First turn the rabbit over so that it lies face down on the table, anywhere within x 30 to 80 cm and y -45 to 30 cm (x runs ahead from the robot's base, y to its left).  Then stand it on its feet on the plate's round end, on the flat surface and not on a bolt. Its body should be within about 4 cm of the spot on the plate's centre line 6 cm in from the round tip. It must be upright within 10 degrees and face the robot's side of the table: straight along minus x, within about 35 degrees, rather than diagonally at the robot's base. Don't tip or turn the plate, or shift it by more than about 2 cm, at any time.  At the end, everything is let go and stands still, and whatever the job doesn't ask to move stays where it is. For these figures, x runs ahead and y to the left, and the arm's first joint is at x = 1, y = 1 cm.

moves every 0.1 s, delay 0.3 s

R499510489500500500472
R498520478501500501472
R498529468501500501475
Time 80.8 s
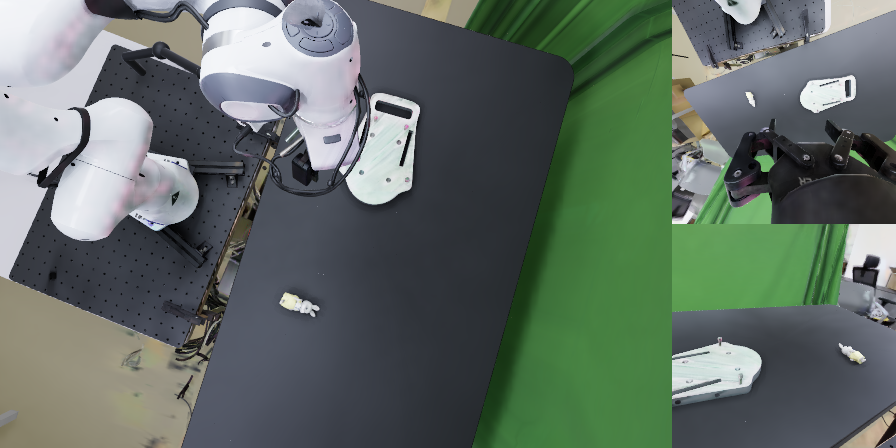C586 R495701291501598482557514581087e374629305

R499524471500499501485
R499525468501498502494
R499526467501498502500
R499529463502497503500
R499523470501498503500
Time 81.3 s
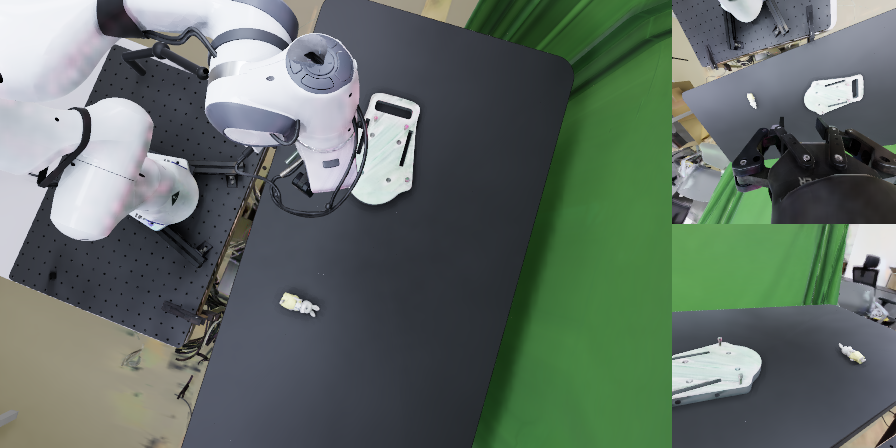C586 R494709284499599484557513581061e376628304

R500525469502497504500
R500526468503497505500
R500530463504497506500
R500524470503497505500
R501525469503497506500
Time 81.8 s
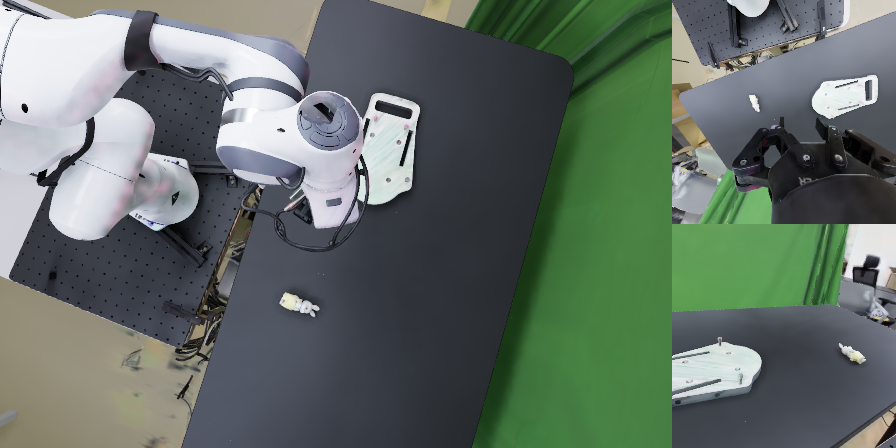C586 R492718274495599488556513582060e381627302

R501527468504497507500
R500530464505497508500
R502523470504497506500
R504524468504497506500
R505525467505497507500
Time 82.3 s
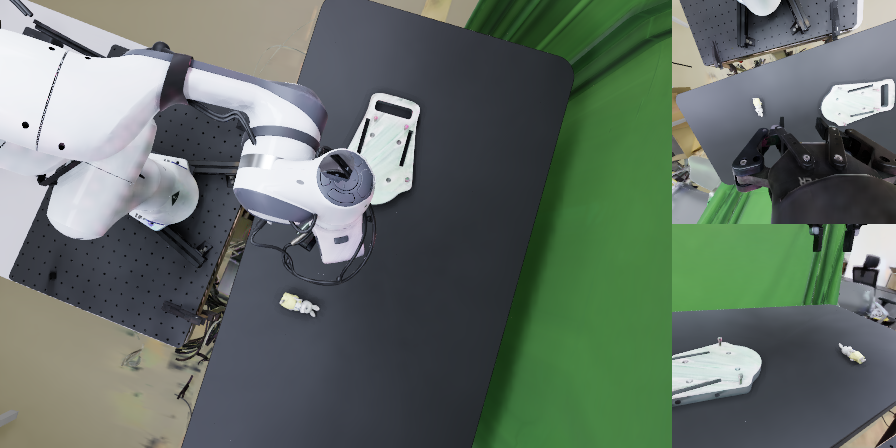C586 R490729264487599493554513583060e389625297

R504528463506497508500
R505522469505497507500
R505524468505497507500
R505526467505497508500
R503529463506496510500
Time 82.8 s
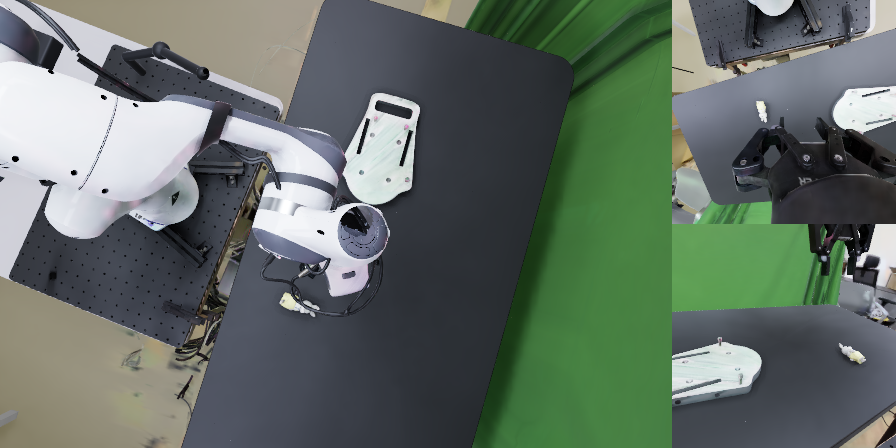C586 R489739253478597499551512585060e401624290

R503523470505497508500
R502525468506497510500
R501526467507497511500
R500528464508496513500
R501522470507497510500
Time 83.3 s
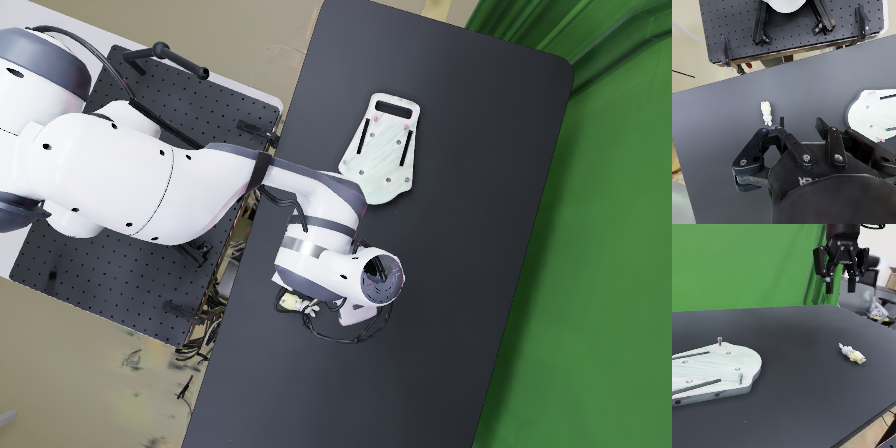C586 R488750243468595505548511587060e415627280

R502524469508497511500
R501526468509497513500
R500529464510496514500
R502522471507497511500
R502525470508497513500
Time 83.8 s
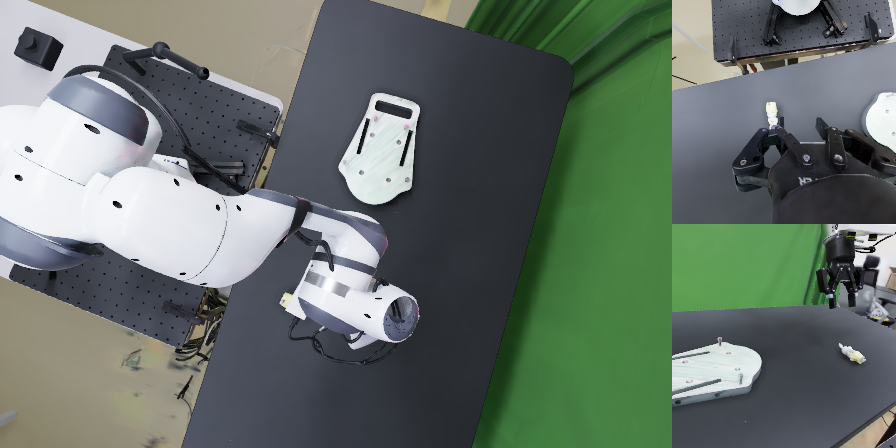C586 R487760233456589513545509589060e429633269

R501527469510496515500
R502525470510496515500
R503528469511496516500
R502527470511496516500
R503524473511497515500
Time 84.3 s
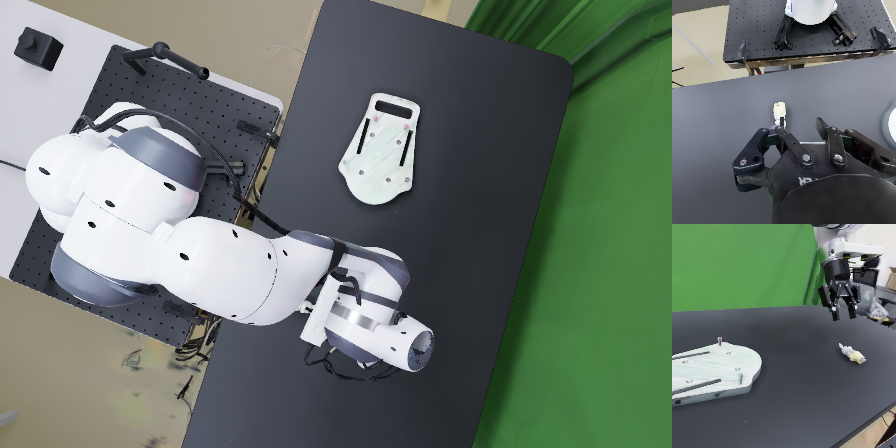C586 R486771225442579520541506591060e442645259

R504522476509497513500
R505518480508497511500
R505514483506498509500
R504510486505498507500
R504506487504498506500
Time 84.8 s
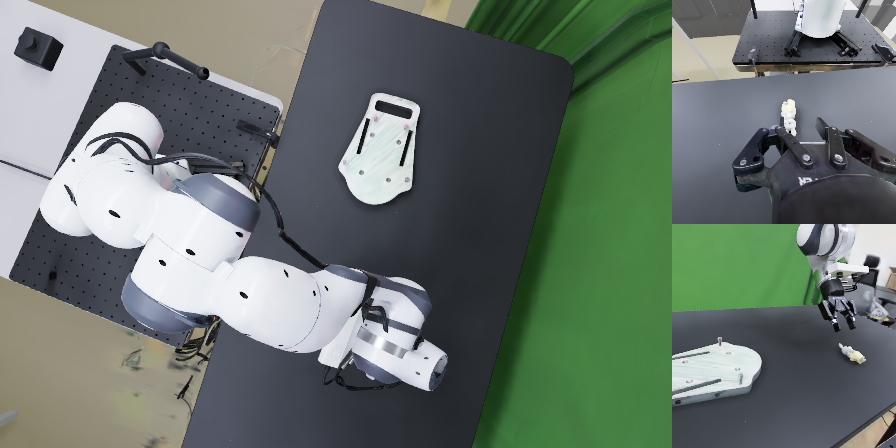C586 R485780219430566527538502593060e453660250

R503504487504498505500
R502504488503498505500
R501505488503498505500
R501503489503498504500
R501501491502498503500
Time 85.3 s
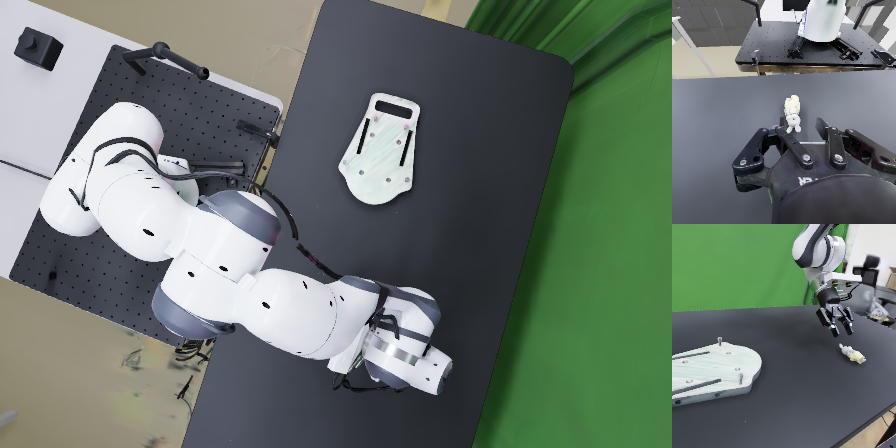C586 R486784217426561529537501593060e457669247

R501498492
R501496492
R501495493
R501495493
R501496495
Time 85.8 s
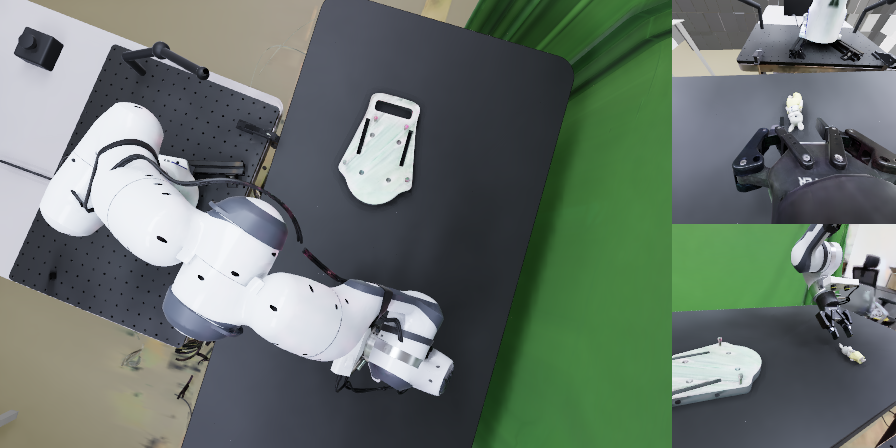C586 R486786216424559529536500593060e459673246

R500498496
hold
hold
hold
hold
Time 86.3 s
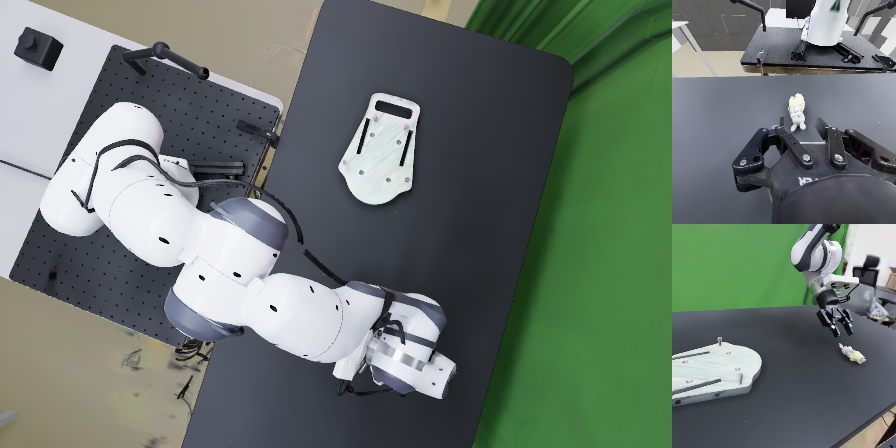C586 R486785214423558529535500594060e459674245

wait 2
R494509505
R490517508
R486523511
R489521509
R488518508
R489515506
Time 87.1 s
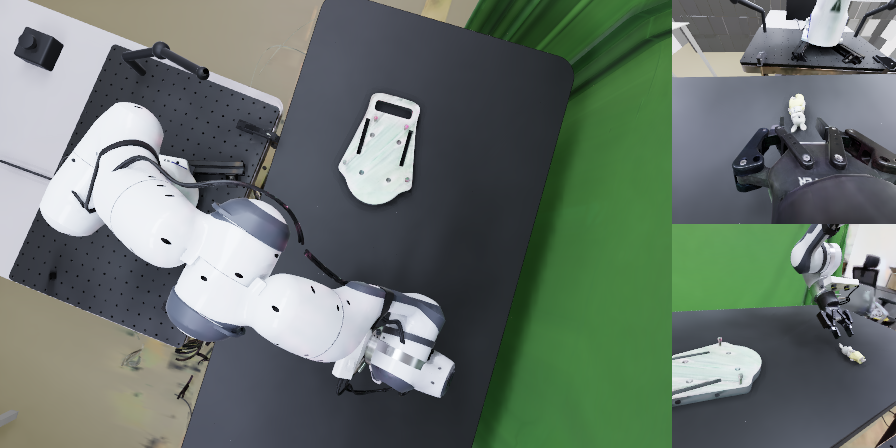C586 R484787215423556529535499594060e459674245

R489513506
R490511506
R490510506
R491509506
R491508505498501498500
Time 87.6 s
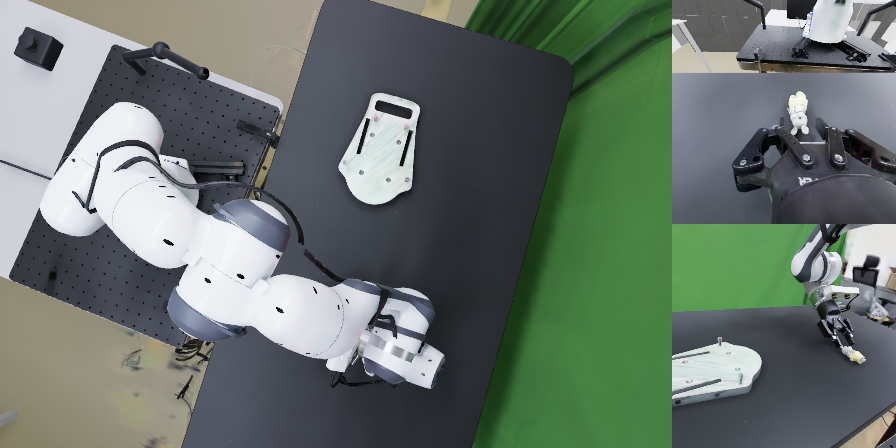C586 R480793218422555529534498594060e459675245

R491508505498501498500
R493506505498501498500
R494504504497501498500
R496502503497501498500
R497501503497501498500
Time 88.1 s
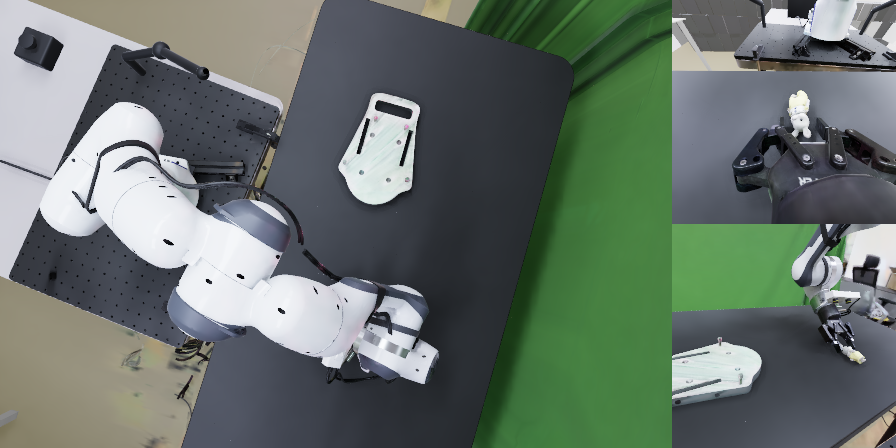C586 R478795218422555529534498594060e459675245

R497500503497501498500
R498500503497501498500
R497499503498502498500
R497498503
R498498502
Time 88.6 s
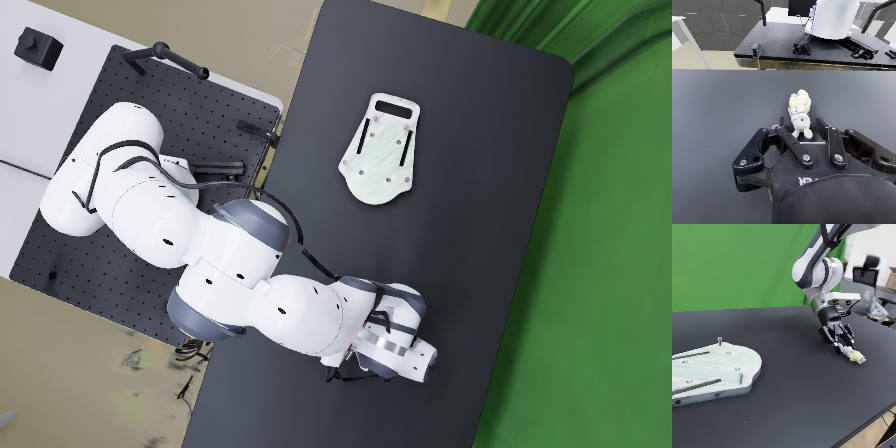C586 R478797219422556528533499594060e459675245

R499498502
hold
R501501501
R502502501
R502502501
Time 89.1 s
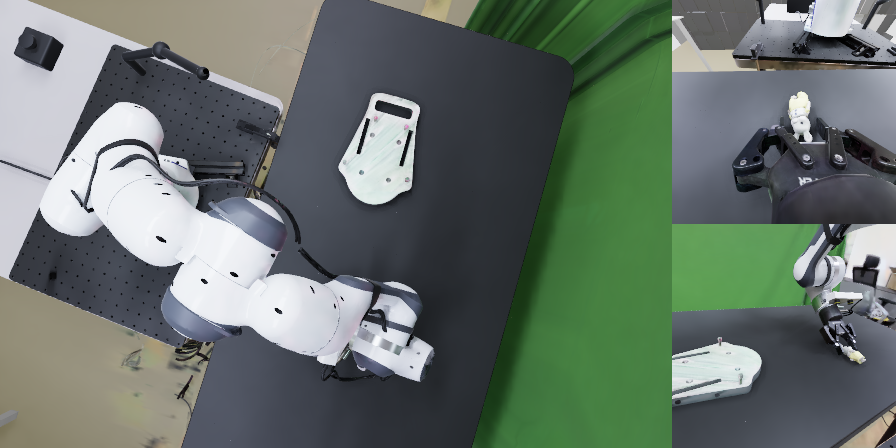C586 R477795219423558528534500594060e458672245

R502502501
R502502501
R502502500
R501502500
R501502500
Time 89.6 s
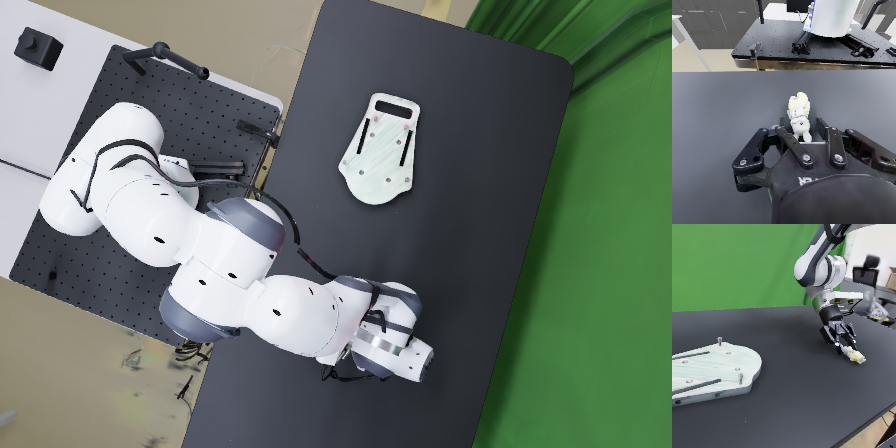C586 R477795219423558528534499594060e458672245

R501502500
R501502500500500500460
R501502500500500500460
R501502500500500500460
R501501500500500500460
R501501500500500500463
R501501499500500500469
R501501499500500500469
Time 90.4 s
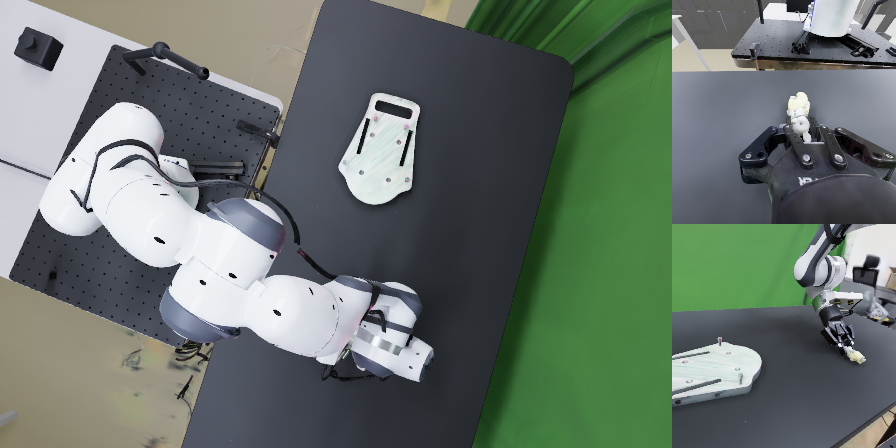C586 R477796219423558528534499594032e458672245

R501501499500500500469
R501501500
R501501500
R501500499
R501500500
R504491500495503499490
R506482500491507497490
R512477501486511494490
R515473503482513492490
R515473505480514491490
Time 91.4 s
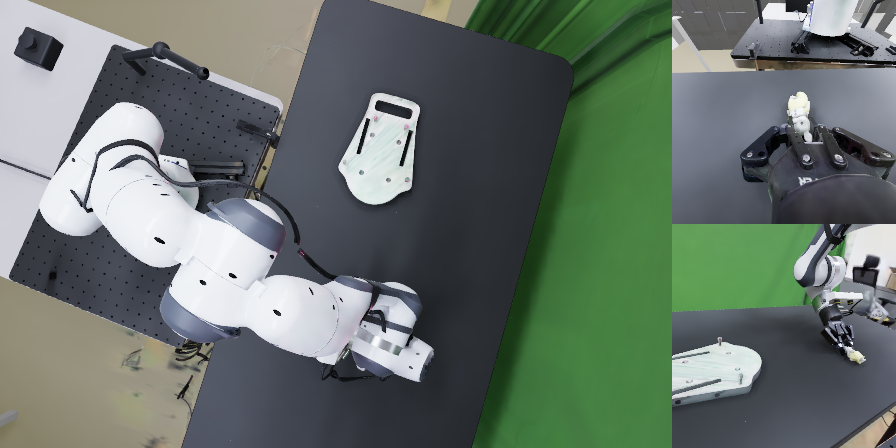C586 R478796219424559529537502593032e457671245

R513475508479515492490
R512478510478515492490
R512481511478515493490
R512482511478515493490
R512483511478515492490
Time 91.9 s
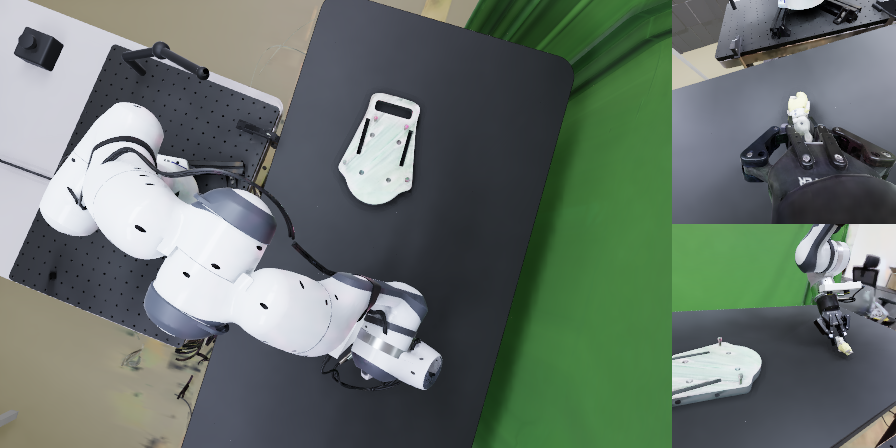C586 R489791219437573526555518581032e455663249

R512483510478515492490
R511483510479515492490
R510483510479515492490
R510483510479515492490
R510483509478515492490
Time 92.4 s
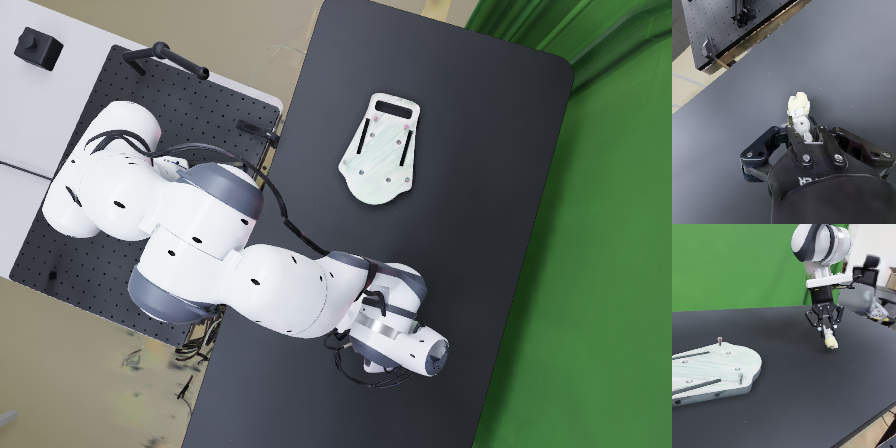C586 R501788221451586514575533558032e453655257

R510484508478515492490
R510484506478514493490
R509485505478514493490
R509486505477514493490
R510486505477514493490
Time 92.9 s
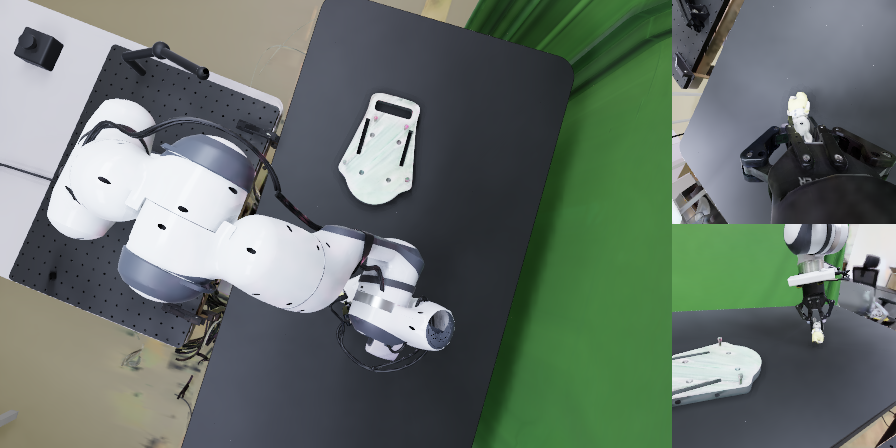C586 R511786223463593500588535530032e452650264

R510486505477514493490
R511487505478514493490
R511487504478513492490
R512488503478513492490
R512490502478514492490
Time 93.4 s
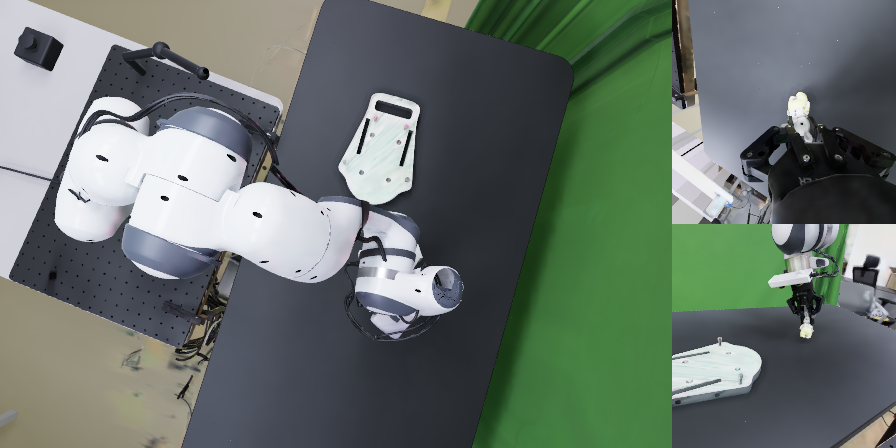C586 R520784224470594482595532504032e453648271

R513492502478514493490
R515494501478514493490
R519496499477513493490
R520499498478513494490
R519500497479512495490
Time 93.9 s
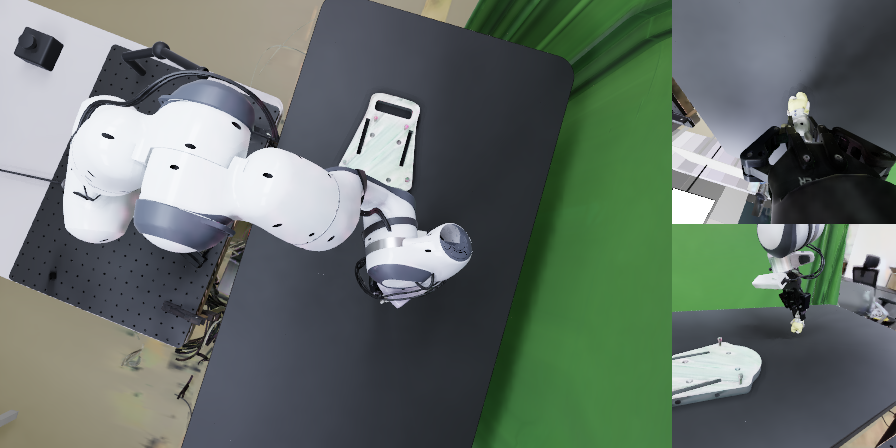C586 R529781227475589461595516474032e456650281

R511499495484509498490
R508499493487507499490
R506499492488506499490
R503496491490504500490
R499498493493501502490
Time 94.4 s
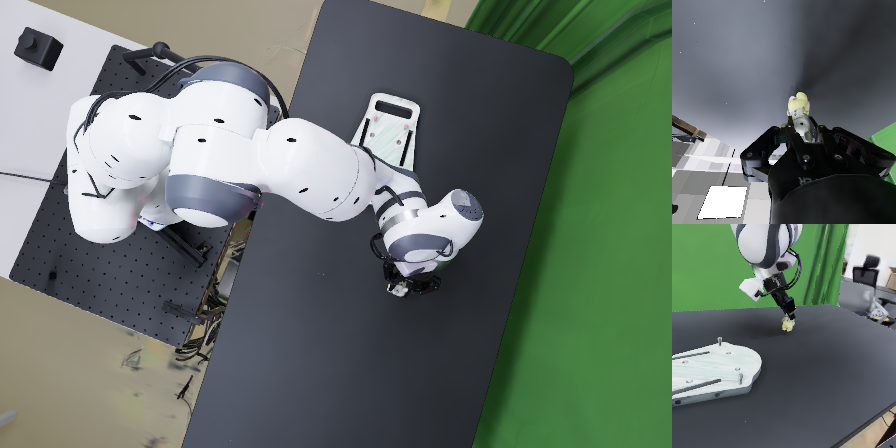C586 R536783229475582448591502458032e461655287

R496499494495500503490
R494500494496499503490
R494500493497499503490
R494500494497499503490
R494500495497498503490
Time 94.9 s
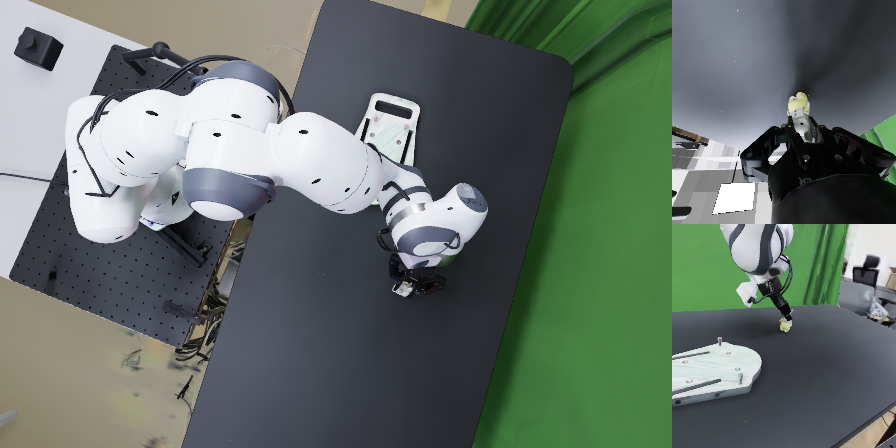C586 R538785228474580446589498455032e464658289

R494501495498498503490
R494503495498498503490
R494503495498498503490
R494503495498498503490
R494503495498498503490
R494503495498498503490
R494503495498499502490
R494503495498499502490
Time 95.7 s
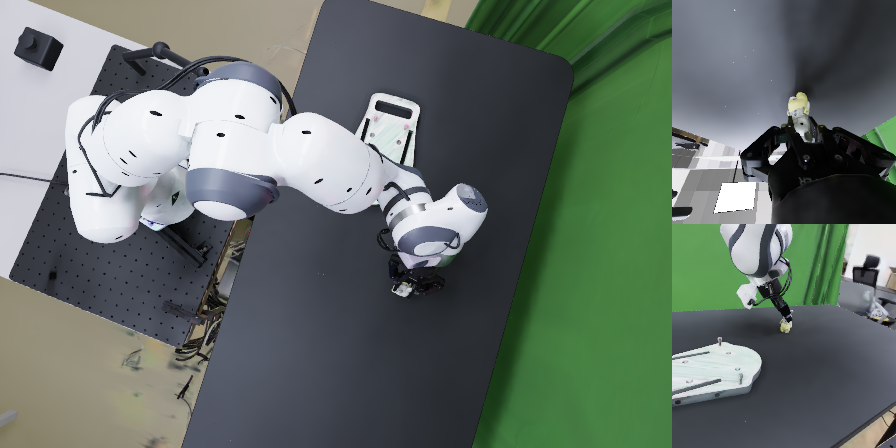C586 R538785228474579445589498455032e464659289

R494503495498499502490
R494503495
R494503495
R494503495
R494503495
R494503495
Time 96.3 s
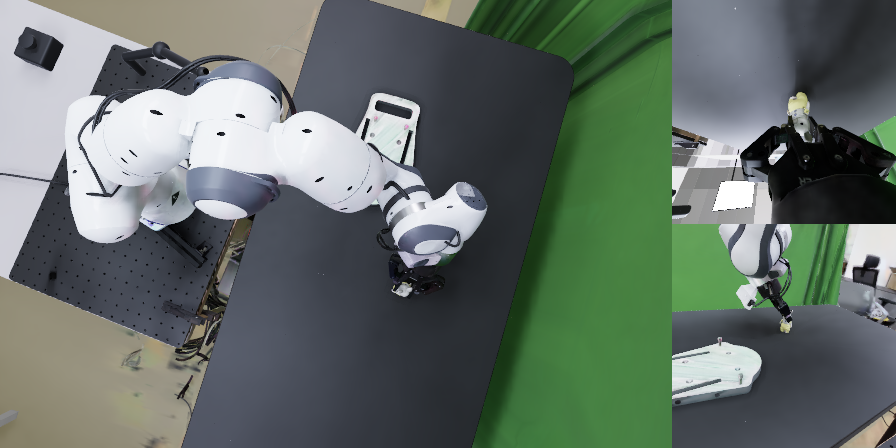C586 R538785228474579444590498456032e465660289

R494503495
R494503495499500502540
R494503495499500502540
R494503495499500502540
R496501496499500501540
R499496498499499500538
R502493500500499499529
R502493501500499499520
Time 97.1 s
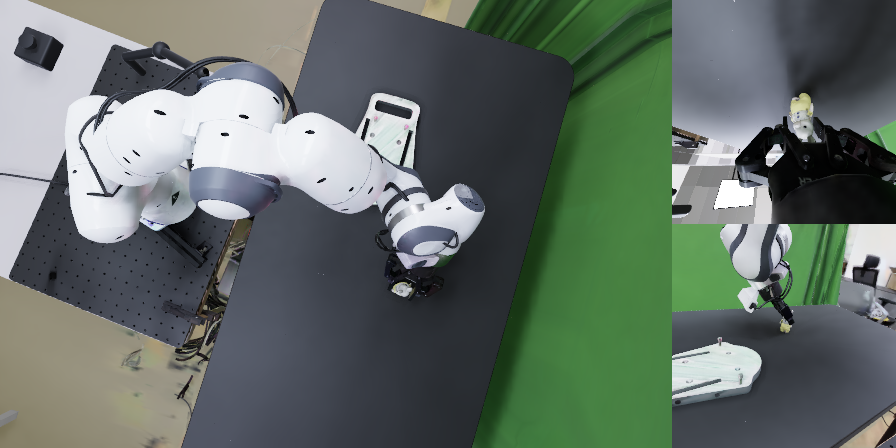C586 R536788227472578444590500456059e465661289

R500494502501500499511
R499495502
R498496502
R497498502
R496499502
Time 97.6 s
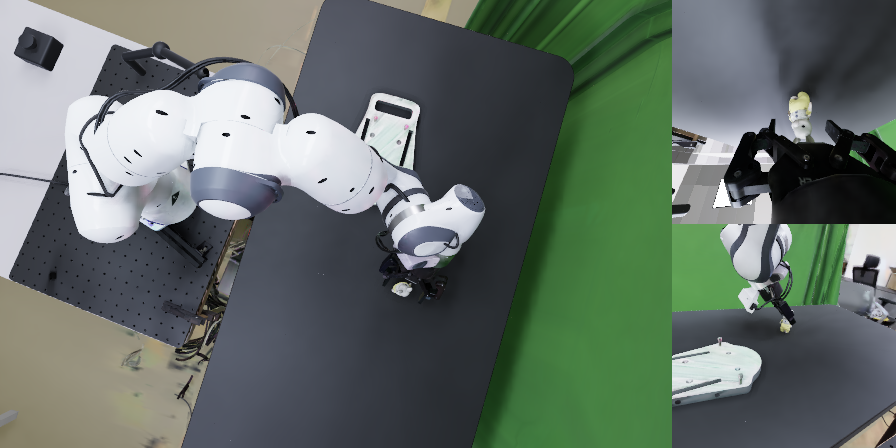C586 R537787226473578443590499456089e465661289

R495501502
R496501502
R498501502
hold
R501490502507498498500
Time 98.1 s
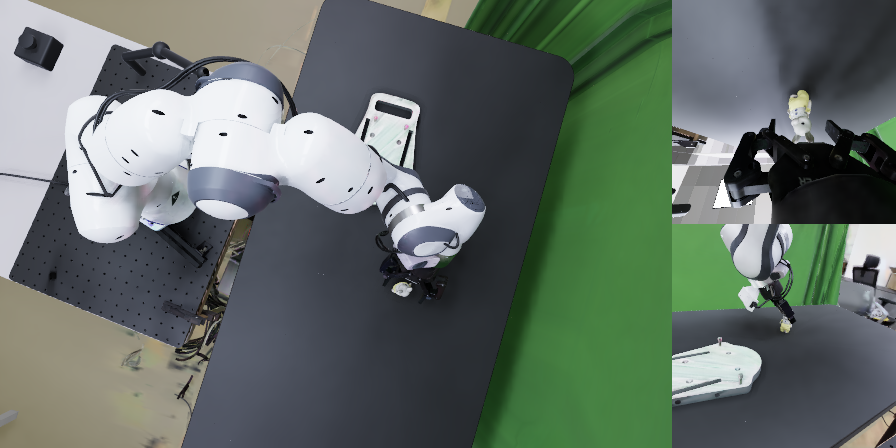C586 R537786226473578443590499456089e464659289

R502479502514497496500
R502478502521496494500
R501479501525495493500
R499486501527495493500
R499494503527494492500
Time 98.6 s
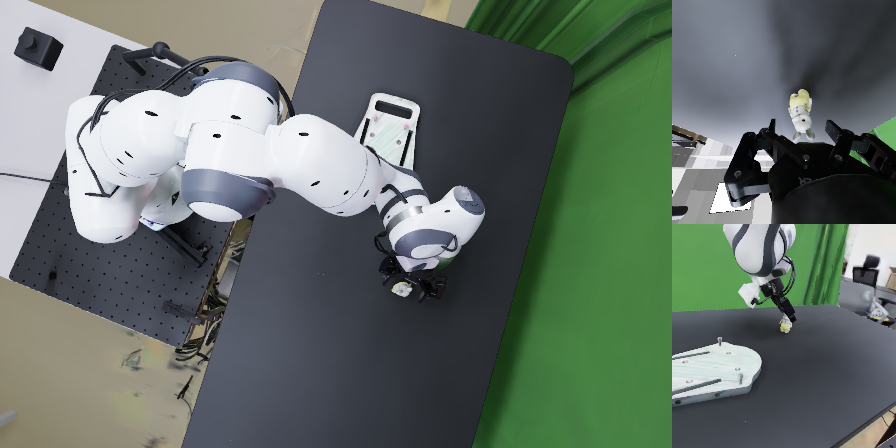C586 R537783227476583449590500457089e462656286

R500499505527494492500
R500502505526494492500
R501502505526494492500
R502502504526494492500
R503502503526494492500
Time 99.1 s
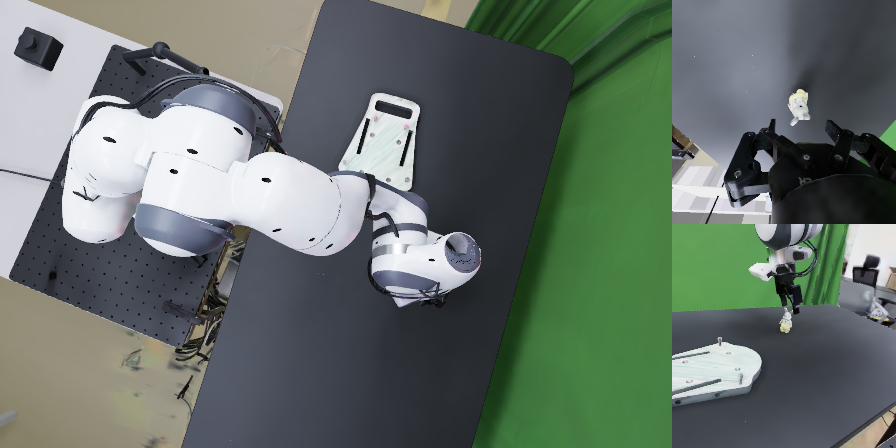C586 R537779227487597479593505463089e454648275

R504501503525494491500
R505501503525494491500
R505501503526494492500
R505501503527494493500
R508503502527494493500
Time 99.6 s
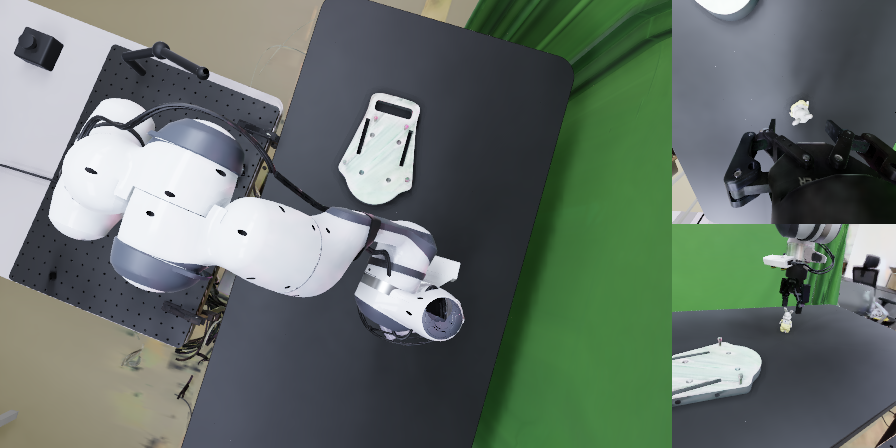C586 R537778229499599512596505471089e449648262

R511507501527495492500
R512511500528495492500
R513514500528495491500
R514515499528495491500
R514516498524496492500
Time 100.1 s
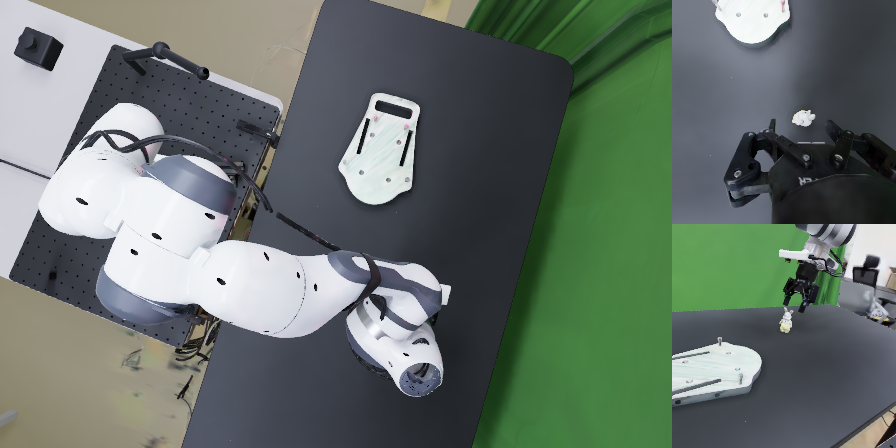C586 R535777230504592540598505478089e446651253

R514516497519497494500
R514516498515498495500
R514515499513498495500
R513514500512499496500
R512512499511499496500
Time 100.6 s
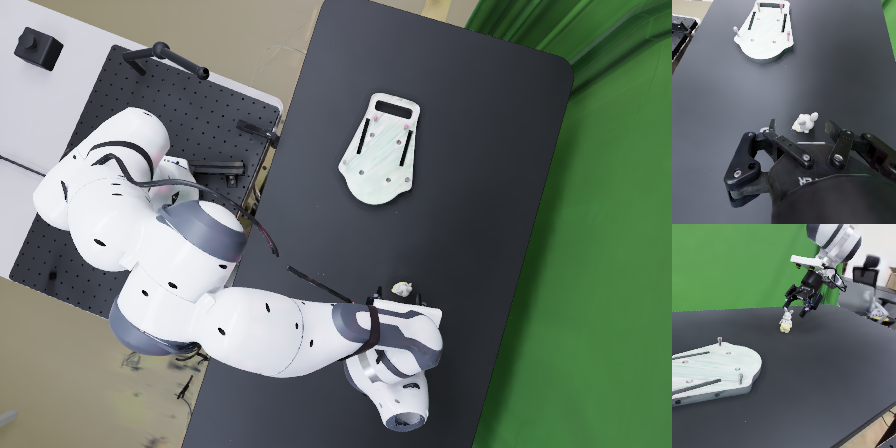C586 R536781230508579561599502484089e447660242

R510510497508500497500
R509507496506500498500
R508505497505500498500
R507503497504500498500
R507504498504501498500
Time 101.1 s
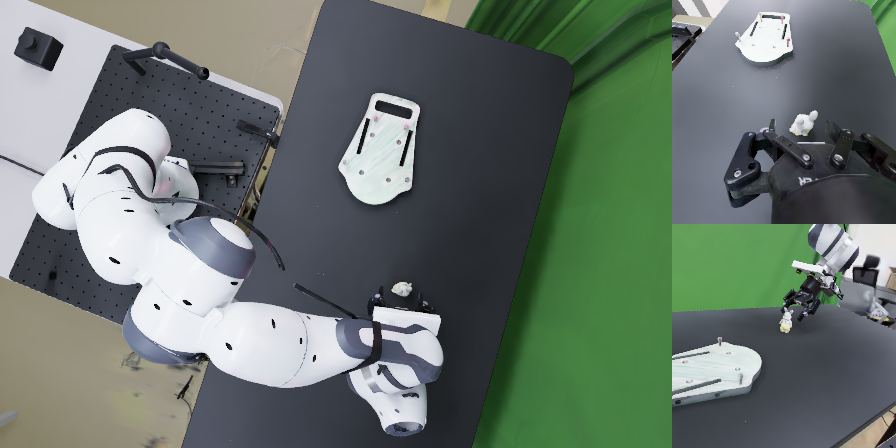C586 R537784231509574567599501486089e448666238

R505504497503501499500
R504504497
R502502498
hold
hold
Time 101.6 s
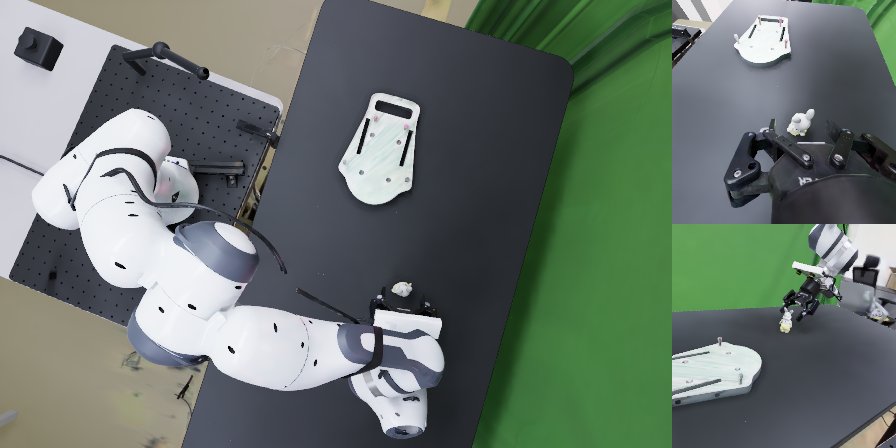C586 R538785230510571569599500486089e448668237

hold
hold
hold
hold
hold
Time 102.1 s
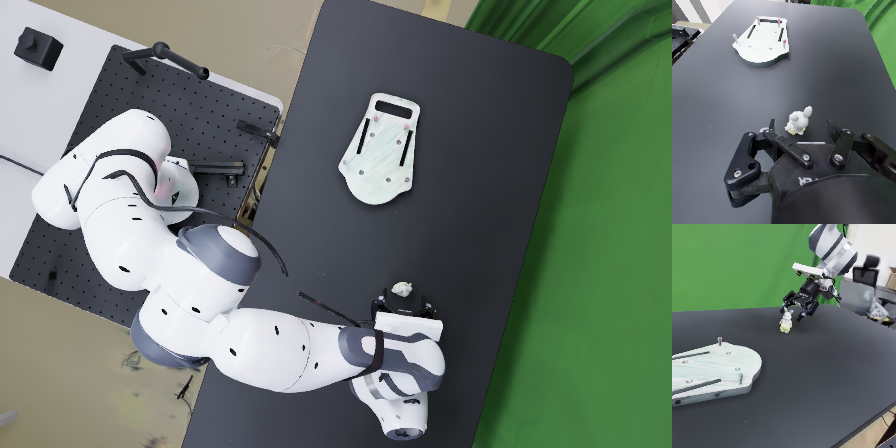C586 R539785230510571570599500486089e449669236

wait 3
R498499501500500500460
R498499501500500500460
R498499501500500500460
R498499501500500500460
R498499500500500500460
R499500500500500500460
R499500500500500500460
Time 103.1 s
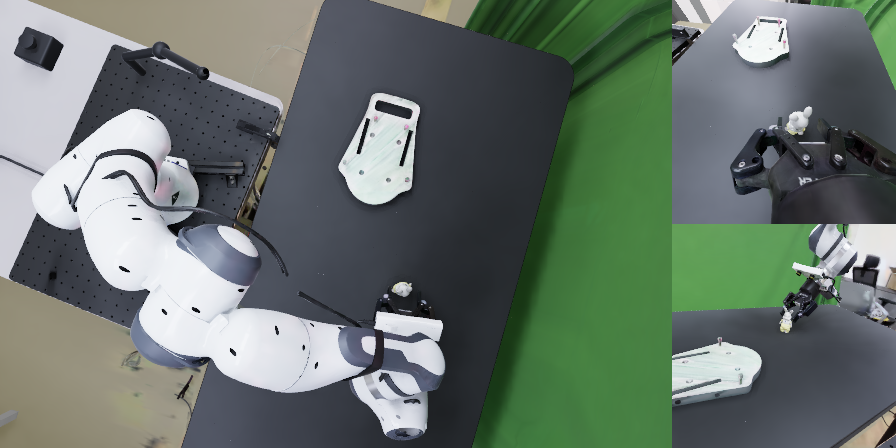C586 R539785230510571570599500486052e449669236

R499500500500500500464
R500500499500500500470
R500500499500500500470
R500500499500500500470
hold
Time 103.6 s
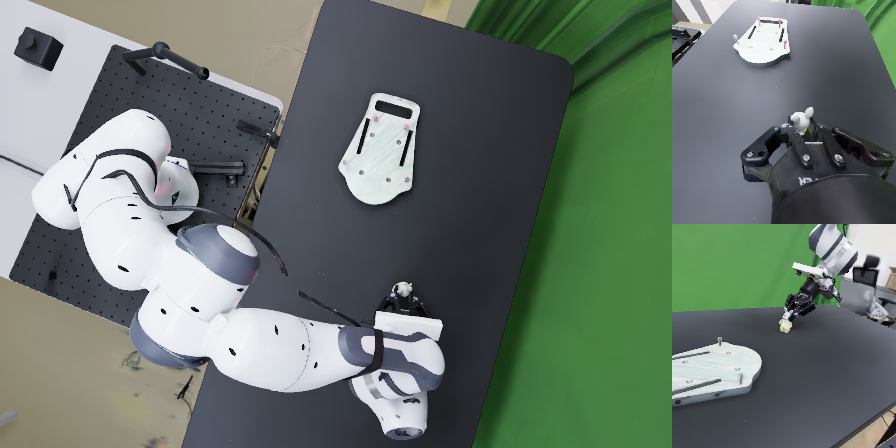C586 R539785230510571570599500486031e449668237

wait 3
R500492500494501502490
R500484500488502504490
R500483500481503506490
R498485501475504509490
R496492502472505510490
R494497503470505510490
R493502502470506510490
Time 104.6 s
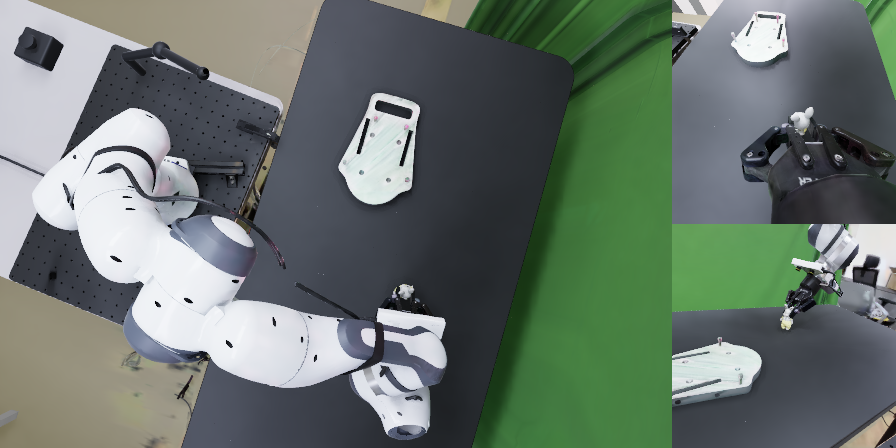C586 R540781229509579561599501484031e448663241

R493504501471506510490
R493505500471506509490
R495506499471506509490
R496506499471506508490
R498506499471505508490
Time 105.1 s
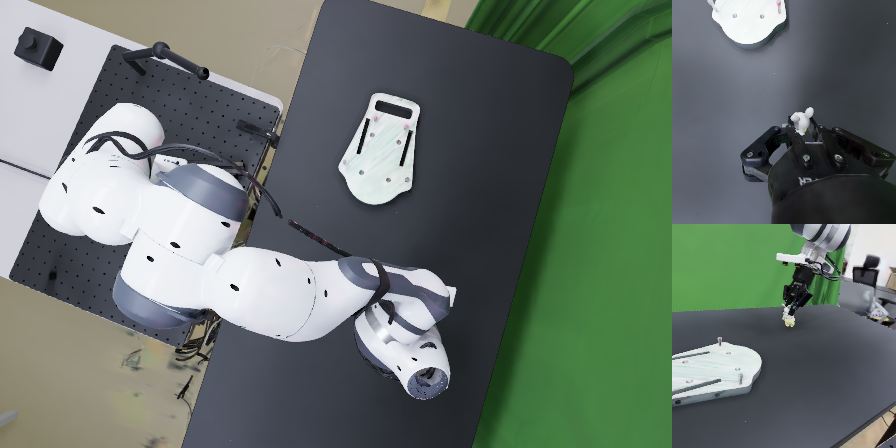C586 R538781230500596527597507476031e450652257

R500507500472505507490
R501507500472505506490
R502508500472505506490
R503509499472504506490
R505512499472504506490
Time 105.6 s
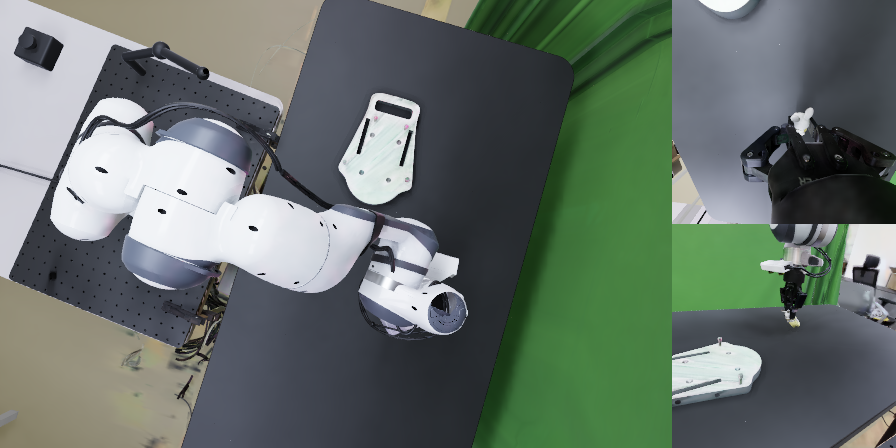C586 R535783230489599497594510468031e453649269

R506515499472504506490
R506518499472504507490
R508518498471503508490
R511519497472503507490
R514519497473502507490
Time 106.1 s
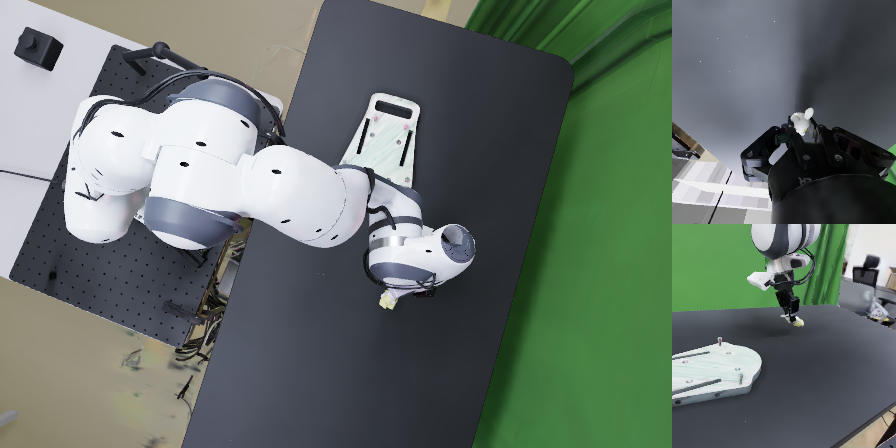C586 R532785230478591466591507459031e458652282

R515518497476501506490
R516517496479501504490
R517516496485500502490
R517515496490499501490
R516513496494498500490
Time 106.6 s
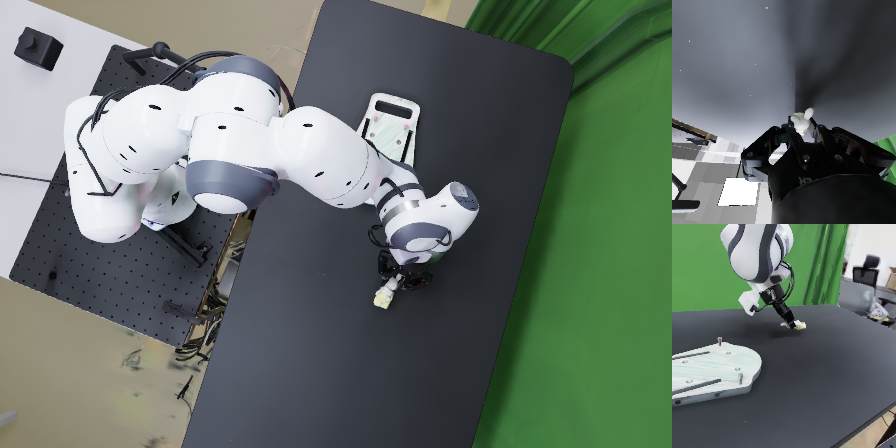C586 R531790231467575443588503453031e465661292

R515512496496497500490
R513510498496497499490
R513510500497497499490
R513509500497497499530
R514509501497497499530
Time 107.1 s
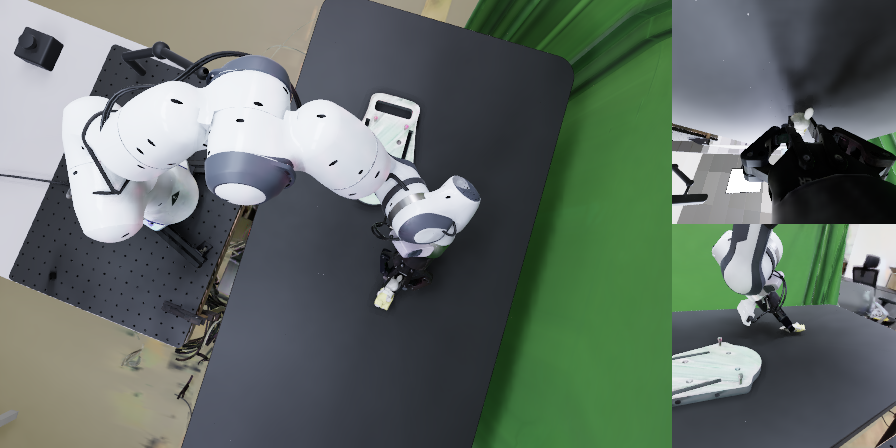C586 R532793229465572440588502452031e468666295

R514508501497497499530
R514508501497497499522
R513508501497497499513
R513508501497497499500
R511508502498498499500
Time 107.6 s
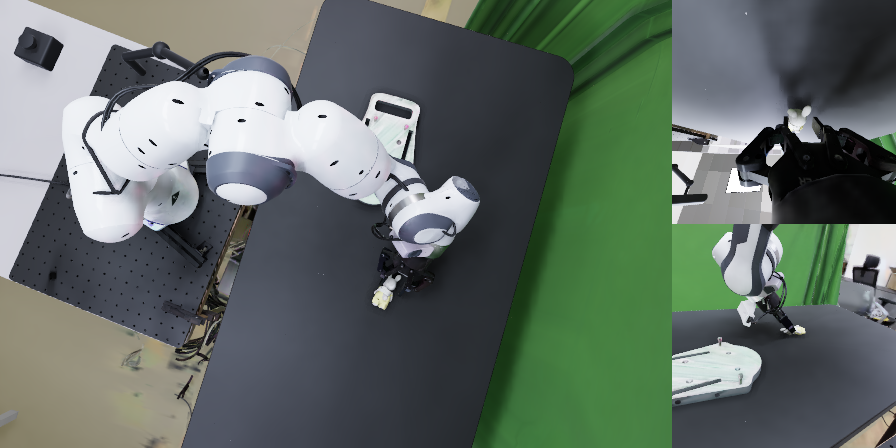C586 R532793229465572440588502452057e468667295

R508507503
R505504502
R502501501
hold
hold
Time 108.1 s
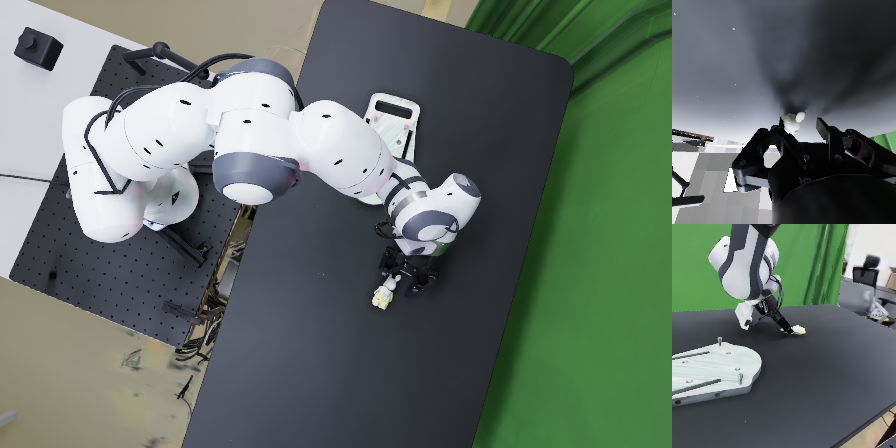C586 R535795230467570437589500454061e470669295

hold
R502490506
R505481512
R506472517
R506465520
R502471516
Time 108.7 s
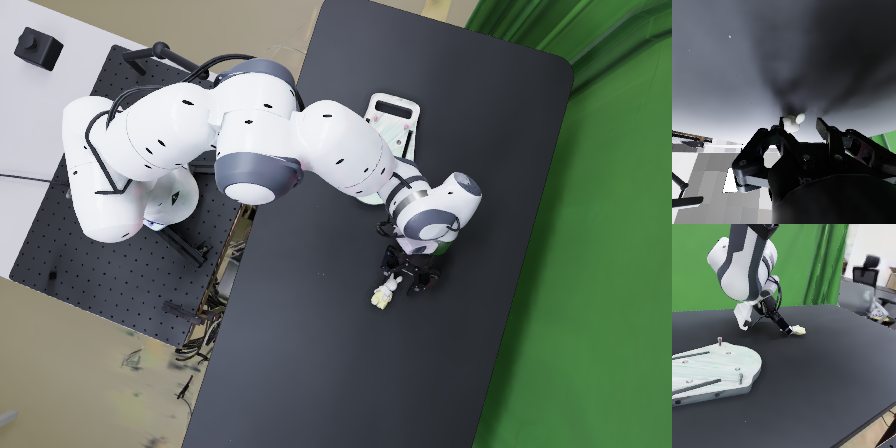C586 R536795230468570437589500454061e470669295

R498481511
R494490506
R493496504
R493498503
R494499504
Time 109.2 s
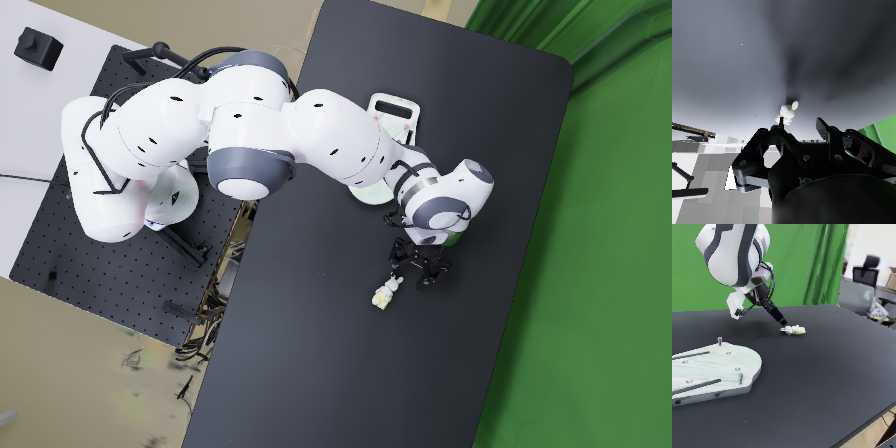C586 R540786234468570436589498454061e468666296

R496498503
R497498503
R498499502
R499500502
hold
